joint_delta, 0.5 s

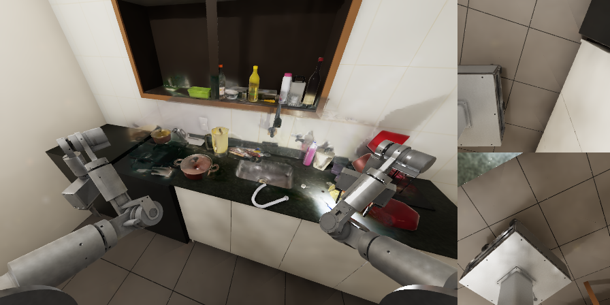R joints 145 -83 -55 -109 -66 143 -27, 476 -538 212, -7 -2 -100, -68 -73 6, 96. L joints 25 98 -115 -100 69 143 -39, 479 534 231, 0 2 -100, 100 -2 0, 96. Torso joints 184. Base. Head 0 36. Camera 57 0 805, 81 0 -58, 0 -100 0

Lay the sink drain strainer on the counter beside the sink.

B519516526
